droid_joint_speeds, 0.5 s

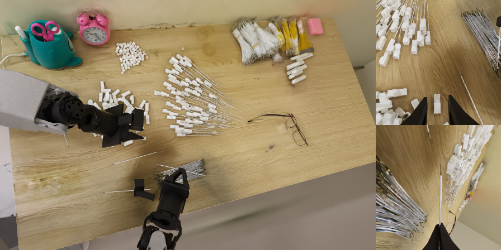R joints -24 -60 63 101 45 -16 8, 572 -225 58, 79 35 -50, 34 43 84, 1. L joints 22 28 -56 -98 42 35 -12, 550 -70 58, 56 -54 -63, -67 -74 3, 22. Camera 407 -173 776, 35 5 -94, 72 -65 24

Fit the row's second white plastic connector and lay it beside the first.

[0.00, 0.00, 0.00, 0.00, 0.00, 0.00, 0.00, 1.00, 0.10, 0.00, -0.13, 0.03, 0.16, 0.15, -0.16, 0.76]
